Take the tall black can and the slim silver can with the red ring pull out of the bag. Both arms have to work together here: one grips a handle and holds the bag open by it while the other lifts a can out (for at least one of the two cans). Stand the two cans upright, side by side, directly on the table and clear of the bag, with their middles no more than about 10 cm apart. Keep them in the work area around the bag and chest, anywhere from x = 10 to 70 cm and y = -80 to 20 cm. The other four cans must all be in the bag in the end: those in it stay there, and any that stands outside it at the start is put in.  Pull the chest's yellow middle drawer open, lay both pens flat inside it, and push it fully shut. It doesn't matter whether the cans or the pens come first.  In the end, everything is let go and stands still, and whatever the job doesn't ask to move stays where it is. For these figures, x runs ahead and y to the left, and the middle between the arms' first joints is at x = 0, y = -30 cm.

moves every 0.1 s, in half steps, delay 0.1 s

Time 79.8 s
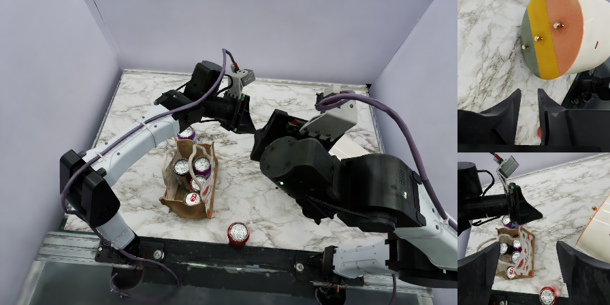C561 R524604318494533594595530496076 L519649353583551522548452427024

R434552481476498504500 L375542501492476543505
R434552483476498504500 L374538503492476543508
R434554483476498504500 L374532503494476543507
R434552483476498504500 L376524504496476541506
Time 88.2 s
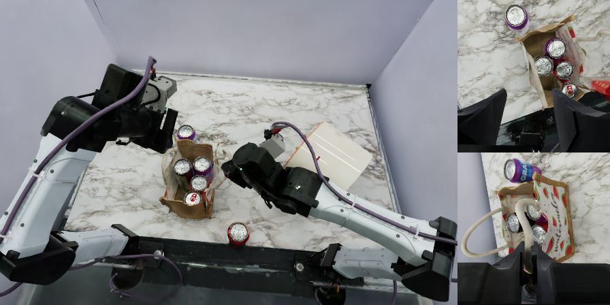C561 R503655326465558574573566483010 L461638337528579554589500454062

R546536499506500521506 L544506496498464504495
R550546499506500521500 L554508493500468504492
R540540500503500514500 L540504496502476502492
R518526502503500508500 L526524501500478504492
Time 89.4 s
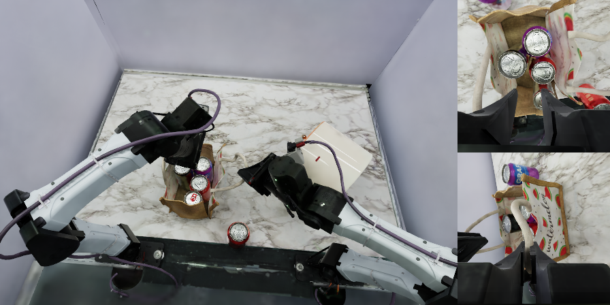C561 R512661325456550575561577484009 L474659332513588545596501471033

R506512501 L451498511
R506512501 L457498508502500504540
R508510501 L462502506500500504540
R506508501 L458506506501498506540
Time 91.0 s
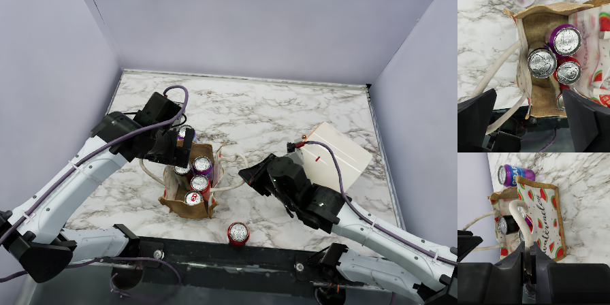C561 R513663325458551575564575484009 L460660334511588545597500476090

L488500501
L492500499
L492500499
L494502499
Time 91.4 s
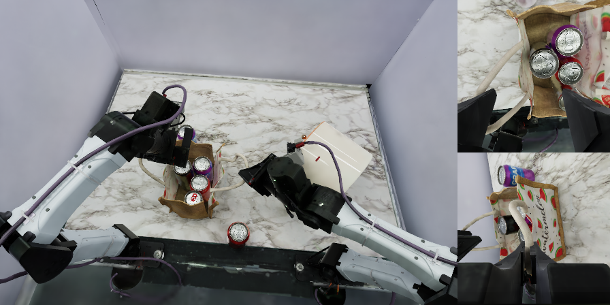C561 R513663325459551575564575484009 L460660334511588546597500476090

L494502499
L496502498
L496502498
hold
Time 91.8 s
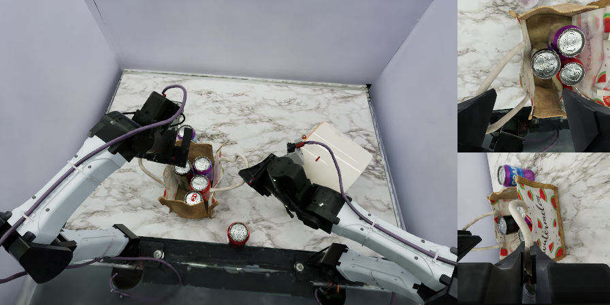C561 R513663325459551575564575484009 L459660335510588546597502476090

hold
hold
hold
hold
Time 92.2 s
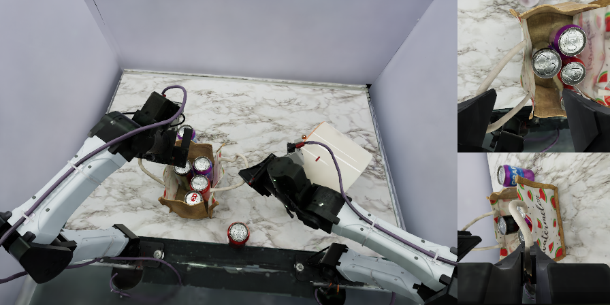C561 R513663325459551575564575483009 L459660334509588546597502476090

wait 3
R498498500
hold
R498496500
R498498500
L519508508502498498500
R498496500 L536516514502496498500
R498496500 L559530524502496496489
R498498500 L580542534502498496489
R498498500 L572550533502498496485
L553552527502498496493
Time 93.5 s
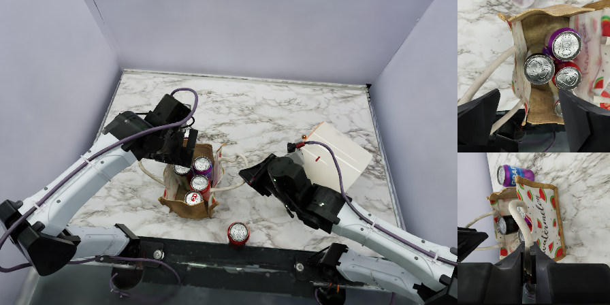C561 R513663325458552575564575483009 L464665336508589544597503476079

R498496500 L530548515504498496494
R498496500 L517544510504498496500
L515530509
L517510510506498495500
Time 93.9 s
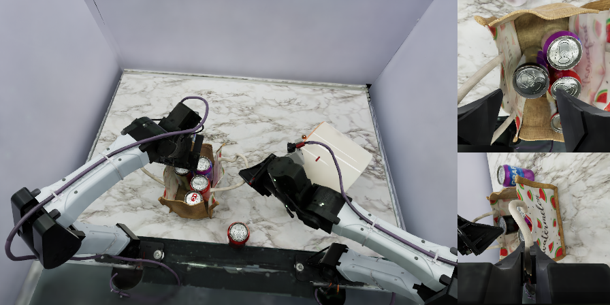C561 R513663325458552575564575483009 L466673336507591542597504476072

R498498500 L518496514507500493500
L514494515507500493500
L510504515507500493500
L510512515507500493500
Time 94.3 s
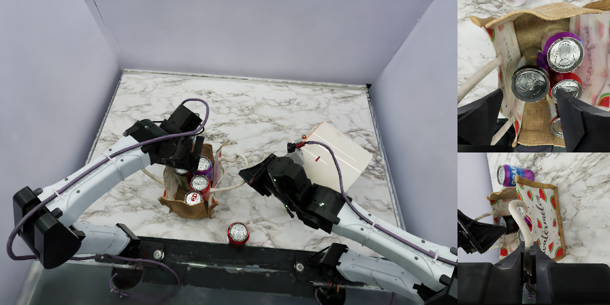C561 R513663325458552575564575483009 L466675337507590542597504476072

L507518513507500493500
L509516513507500493500
L511512513507500493500
L511508513507500493500
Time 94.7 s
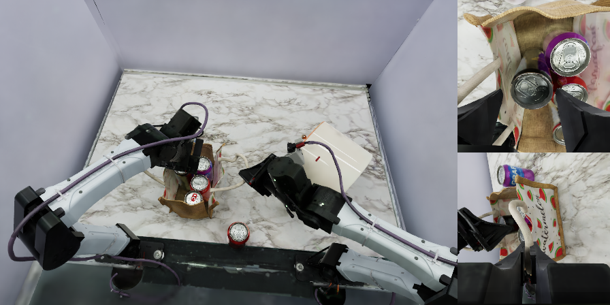C561 R513663325458552575564575483009 L466679337507590542597504477072

L511508511505500493500
L509508509505500493500
L507508509506500495500
L509504509506502495500
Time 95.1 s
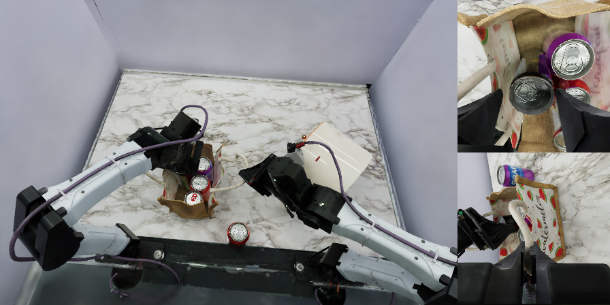C561 R513663325458552575564575483009 L465681337507590542597503477072

L511498509506502495500
L511494511506502495500
L511494509506502495500
L509494509506502495460
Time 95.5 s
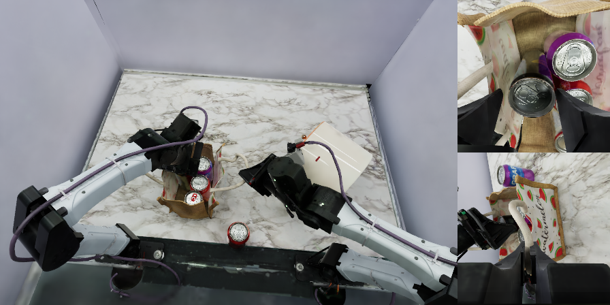C561 R513663325458552575564575483009 L465682337507590542597503477072

L509494509504500496460
L509494507504500496460
L507494507504500496460
L507496507504500496460
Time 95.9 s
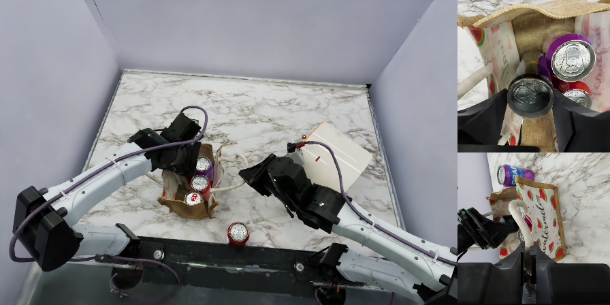C561 R513663325458552575564575483009 L466682337507590543597503477057

L507496507504500496460
L507496507
L507496507
L507496505
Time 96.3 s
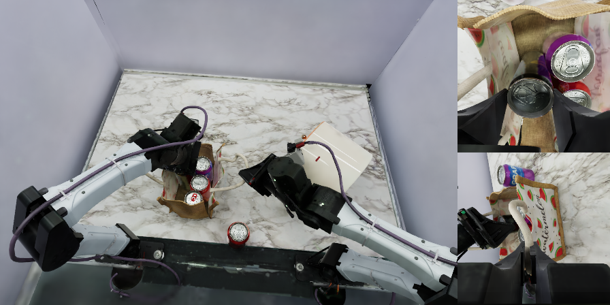C561 R513663325458552575563575483009 L466682337508590543597503477057

L506496503
L506496503
L506496503
L504496504
L504496504
L504496504
L504496502
L504496502
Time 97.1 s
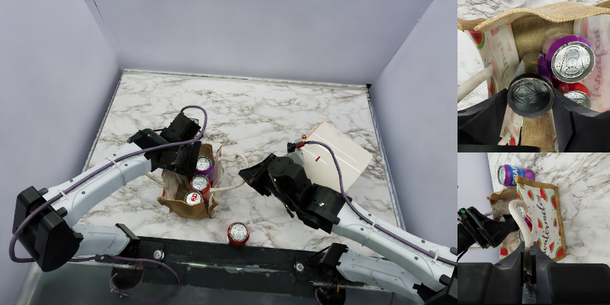C561 R513663325458551575563576484009 L466682338508589544597503477057

L504496502
L504496502
L504496502
L502496502
L502496502
L502496502
L502496502
L502496502
L502496502
L502496502
L502496502
L502496502
L502496502
hold
L498478496498500502490
L493458491496500504490
L491426489494500505490
L491406487492500505490
L490400485492500505490
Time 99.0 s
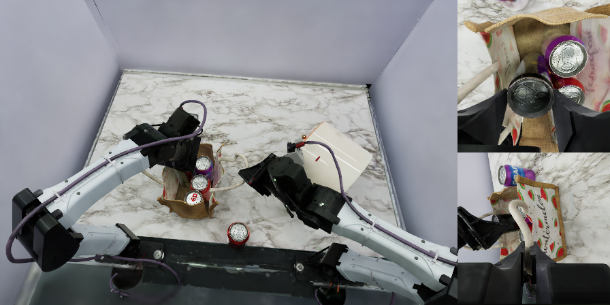C561 R513662326458551575563576484009 L467675338509589545597502477057

L488408481489500507490
L490416481482502504490
L492422481476502502490
L492420503479504496490
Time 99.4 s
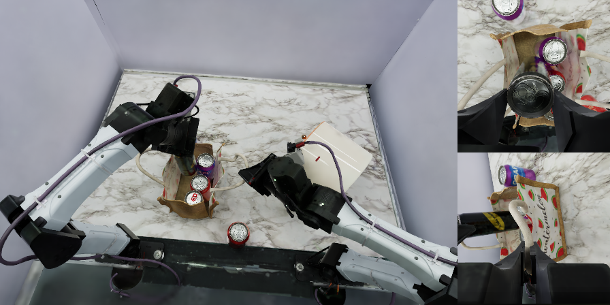C561 R513662326458551575563576484009 L469654340515586549597497476057

L494416521483506492490
L475432549489506495490
L459448568496508500490
L440486566495508509490
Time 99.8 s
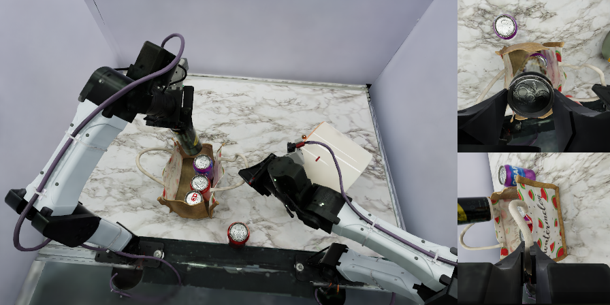C561 R513662326458551575563576484009 L470635349525582552596486477057

L432510559493510515490
L433524549492512517490
L455526529489512513490
L452534525491512513490
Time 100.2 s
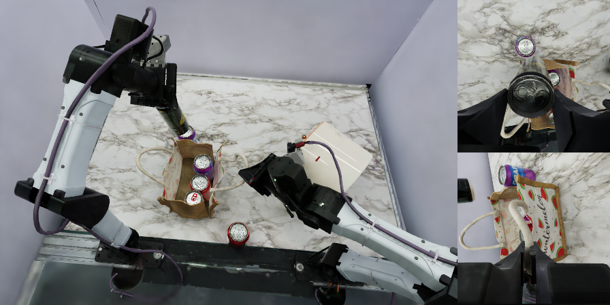C561 R513662326458551575563576484009 L459632361522580556597489479057

L446544524489512513490
L431550531491510513490
L444550526491508513490
L448564523489508513490
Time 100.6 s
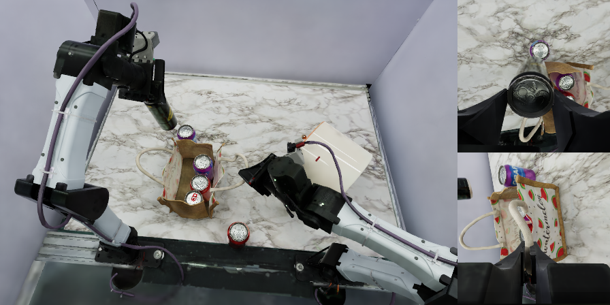C561 R513662326458551575563576484009 L450633366519580557597492478057

L454572519487510511490
L442584518487510511490
L447566511489506511490
L451564509491508511490
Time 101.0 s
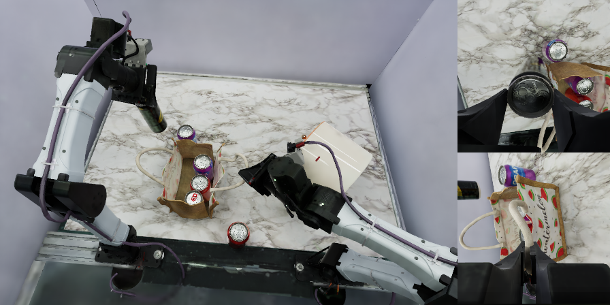C561 R513662326458551575563576484009 L441642370515583553598496479057

L456560504495508509490
L448576505493508509490
L454564499491506509490
L458566498493506509490
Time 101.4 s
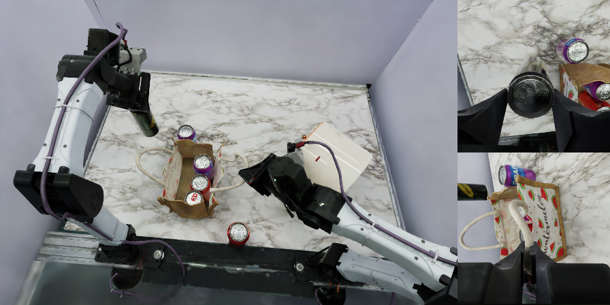C561 R513662326458551575563576484009 L434651372512585551598499479057

L466570501495508507490
L462590500493506507490
L467574495492506505490
L479566488492504503490
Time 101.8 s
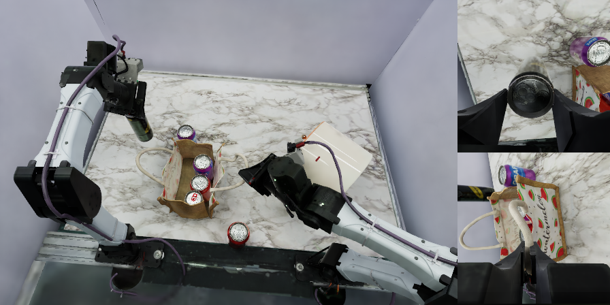C561 R513662326458551575563576484009 L428661373509586550598501479057

L490558485492506503490
L496562480492506501490
L495560474488504501490
L495544474490504501490
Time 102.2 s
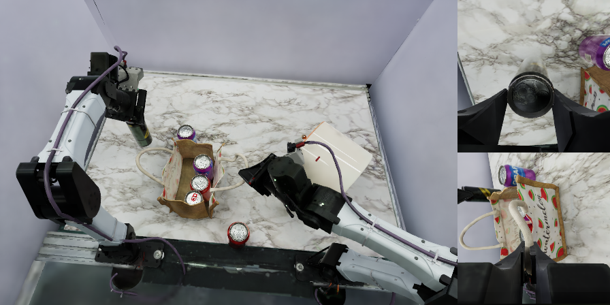C561 R513662326458551575563576484009 L426669374509587548598502479057

L498534476492504501490
L498532478492504501490
L497534474492504501490
L497536472490504501490
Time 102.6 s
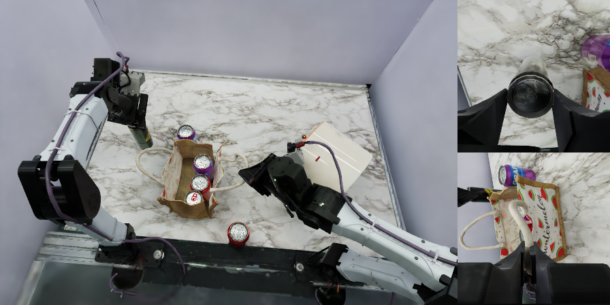C561 R513662326458551575563576484009 L426673374509587548598502479057

L497534470490504501490
L497534470490504501490
L497532472490504501490
L497526472490504501490
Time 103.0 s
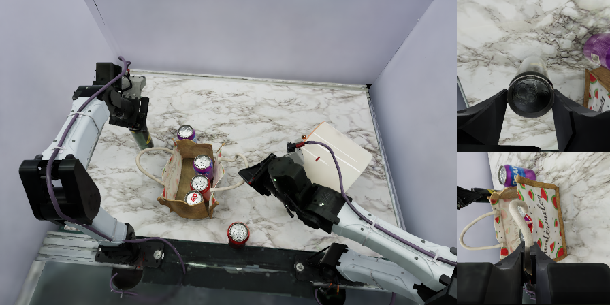C561 R513662326458551575563576484009 L426676373509587548598502479057

L497522474490504501490
L497518474490504501490
L497518472490504501490
L499520470488504499490
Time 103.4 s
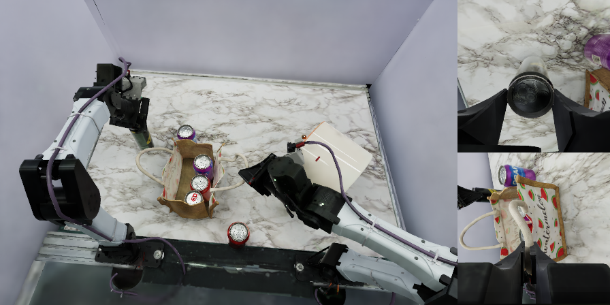C561 R513662326458551575563576484009 L426677373509587548598502479057

L497520470488504499490
L499518472488504499490
L500512476490504499490
L502506480492502501490
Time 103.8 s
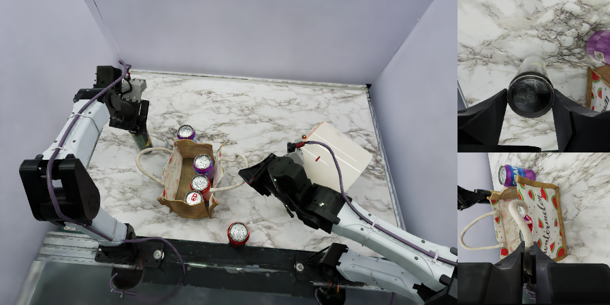C561 R513662326458551575563576484009 L425678372509588546598502478057

L503504486
L501502492
L502502496
hold
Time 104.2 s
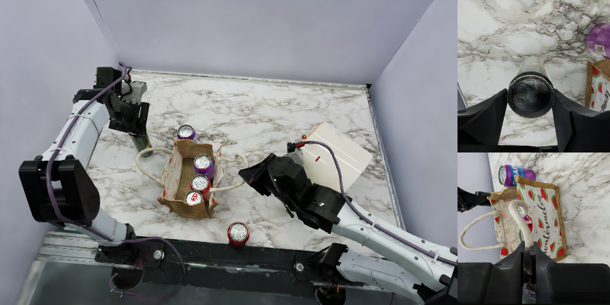C561 R513662326458551575563576484009 L425679370509589544597501477057

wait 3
L500508504502500500490
L501516508
L500524504
L501524506
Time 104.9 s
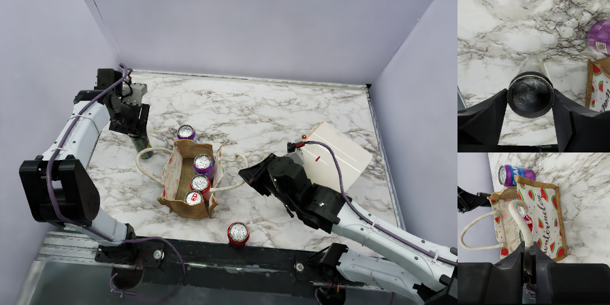C561 R513662326458551575563576484009 L425681368509590542597501477057

L501516512
L501508514
L501508514
L501508512
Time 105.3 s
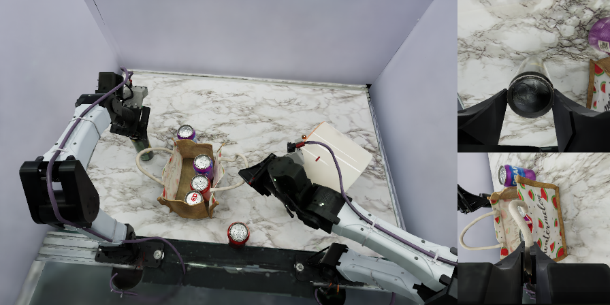C561 R513662326458551575563576484009 L425682368509590543597501477057

L501508512502500500522
L501508510502500500522
L501508510500500500521
L500510502
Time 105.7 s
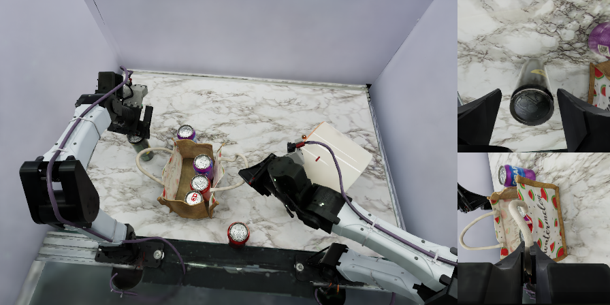C561 R513662326458551575563576484009 L425682370509589545597501477077

L502512496
L499512494494500501500
L501512494494500501500
L499494488490500499500
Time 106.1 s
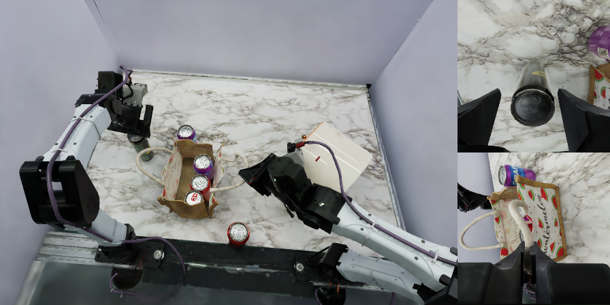C561 R513662326458551575563576484009 L425681370509588546597502477078

L500474480488500499500
L500440476488498499500
L502406480490498501500
L521384472494496503500
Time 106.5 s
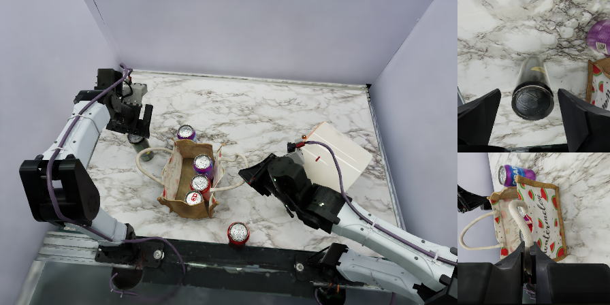C561 R513662326458551575563576484009 L425678369509590543597501477078

L540382458494494505500
L558412440490492505500
L565432431490492505500
L561442430493488507500
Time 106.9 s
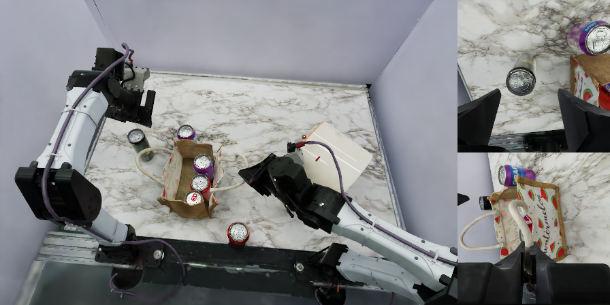C561 R513662326458551575563576484009 L433663367510590543597501475078

L557444430499488508500
L558442436503488508500
L558444436505488508500
L556450436505486506500
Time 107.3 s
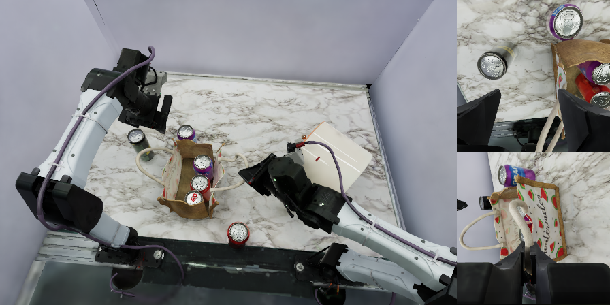C561 R513662326458551575563576484009 L446658359508591540597503474078

L554456438507486505500
L552462436507484505500
L548470433508484503500
L545478431508484499500
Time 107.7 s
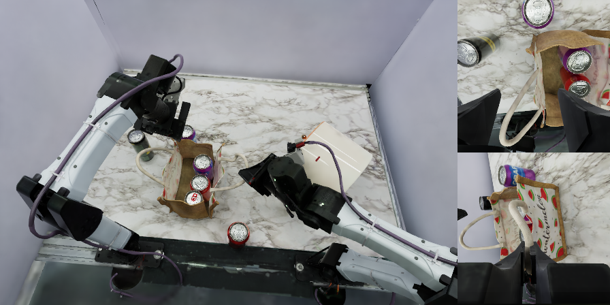C561 R513662326458551575563576484009 L458655350507591540596505473078

L539486432508484497500
L529506425506484497500
L522524423504484500500
L519534426504484500500
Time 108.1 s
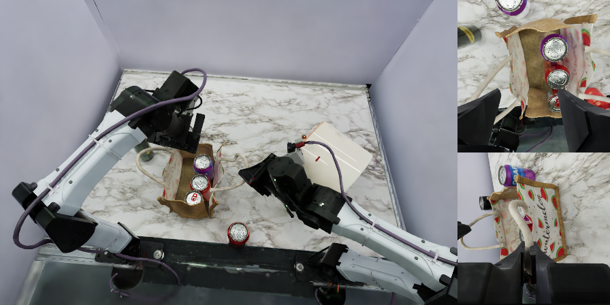C561 R513662326458551575563576484009 L468655339509591541596503473078

L519532434506482497496
L520532440508482495500
L519530446510482495500
L510520463510484495500
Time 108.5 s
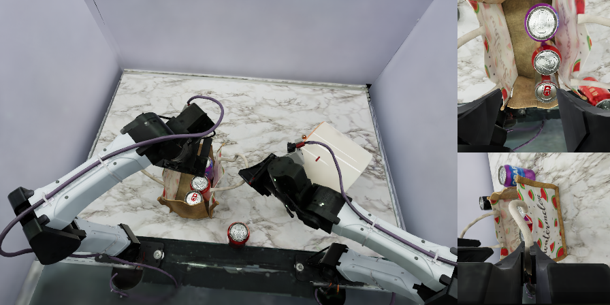C561 R513663326458551575563576484009 L473662325508592539597503474075

L505514473510486495500
L502510480510488497500
L498512480508492499500
L498510480508494499500
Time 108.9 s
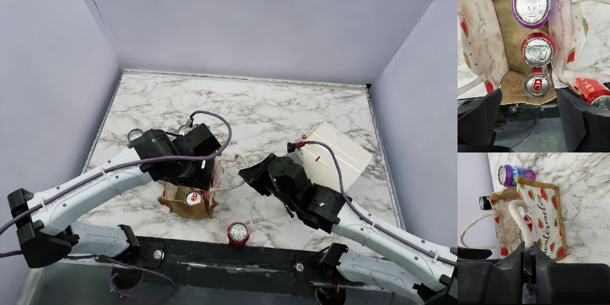C561 R513663326458551575563576483009 L476666319508592539597501476075

L497506486508494499500
L493504491508494501500
L493502493508494501500
L493502495508494501500
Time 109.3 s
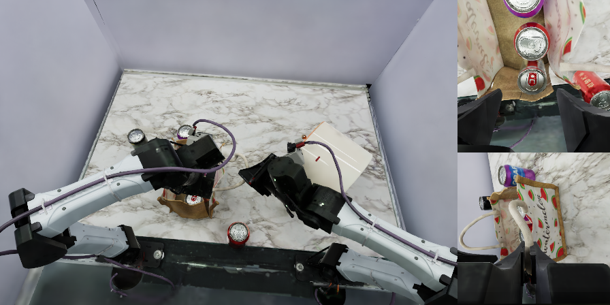C561 R513663326458551575563576483009 L477669315509592538597501475075

L491502495508494501500
L491502495508494501500
L490500499508494501500
L488496505508494501500
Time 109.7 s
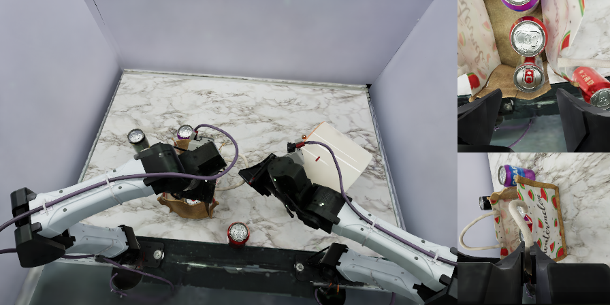C561 R513663326458551575563576483009 L478670312509592538597501475075

L489494509510494501500
L487494509510494501500
L487494509510494501500
L487492509508494501500
